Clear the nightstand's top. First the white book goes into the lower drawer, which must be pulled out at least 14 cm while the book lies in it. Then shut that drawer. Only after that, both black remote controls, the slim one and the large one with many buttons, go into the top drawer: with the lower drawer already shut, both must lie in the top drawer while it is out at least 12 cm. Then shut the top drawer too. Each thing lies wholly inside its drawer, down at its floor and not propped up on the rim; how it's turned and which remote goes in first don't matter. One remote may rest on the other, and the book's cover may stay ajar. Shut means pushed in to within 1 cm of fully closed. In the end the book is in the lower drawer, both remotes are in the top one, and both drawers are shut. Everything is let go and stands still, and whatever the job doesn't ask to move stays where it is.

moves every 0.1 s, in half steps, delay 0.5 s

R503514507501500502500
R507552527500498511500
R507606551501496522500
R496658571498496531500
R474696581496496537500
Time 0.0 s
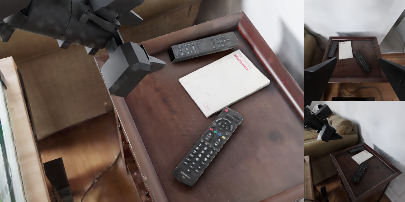C558 R496608338572564527536498407086

R444720577492498538500
R412728558489498540500
R384722530484498538500
R370698502479498533500
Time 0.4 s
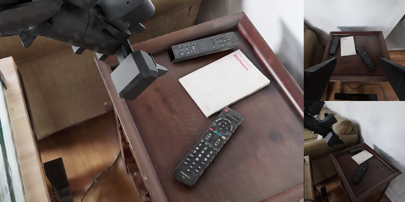C558 R496627347562573528538502408086

R370664477479500527500
R386628462481500521500
R412588457485500515500
R447548468491500508500
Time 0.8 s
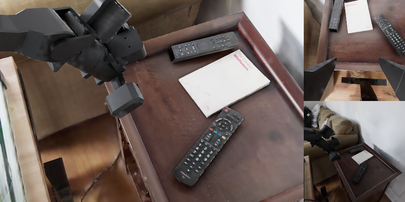C558 R476676359537591520539505408086

R479518487
R497504497
hold
hold
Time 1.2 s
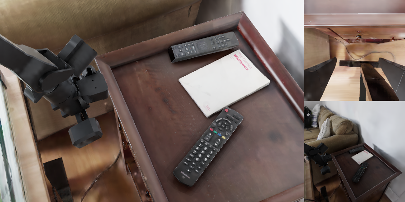C558 R456698352525596510539499408086

hold
R500512500500500500492
R502524499501500502492
R503530501502500504500
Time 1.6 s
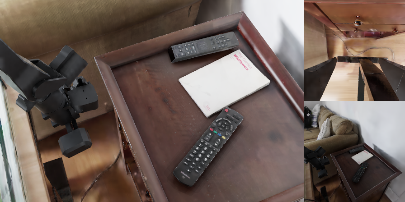C558 R453700351524597508539498408086

R503530501
R503530501500500504500
R503526501
R503524503502500504494
R502528504502498504494
R503530503
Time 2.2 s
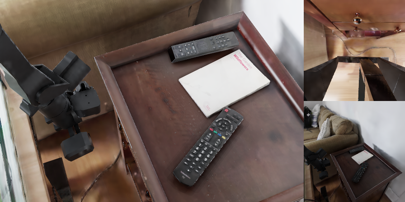C558 R453705350522597509539499408078

R503528503502498504500
R503526501
R503526503503500503493
R504528505507500501493
